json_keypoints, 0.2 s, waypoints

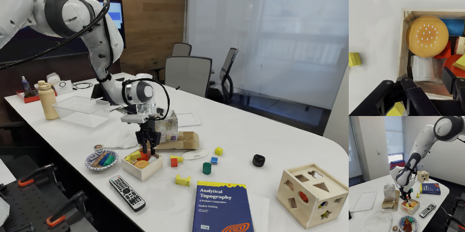R 581 7 81, -25 -26 -93, -8 97 -25, 46. Camera 35 -599 642, 69 58 -43, 64 -77 -1
{"arm": {"points": [611.3, 38.5, 193.2, 584.0, -24.4, 89.4, 579.0, 39.2, 73.1]}}

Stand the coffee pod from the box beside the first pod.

{"arm": {"points": [613.3, 32.2, 166.4, 587.0, -30.1, 61.9, 581.4, 34.2, 46.1]}}
